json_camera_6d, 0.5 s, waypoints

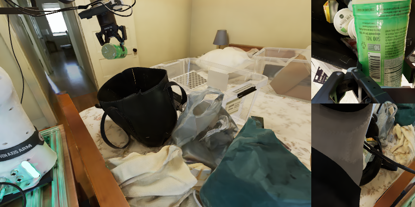R -183 -246 718, 22 90 38, -95 12 28, 62. Camera 545, -4 -86 -51
{"arm": {"position": [-0.183, -0.246, 0.718], "rotation": [-0.204, 0.423, -0.883, -0.953, 0.119, 0.278], "gripper": 0.062}}

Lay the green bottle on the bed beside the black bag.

{"arm": {"position": [-0.200, -0.282, 0.821], "rotation": [-0.306, 0.463, -0.832, -0.915, 0.098, 0.391], "gripper": 0.022}}
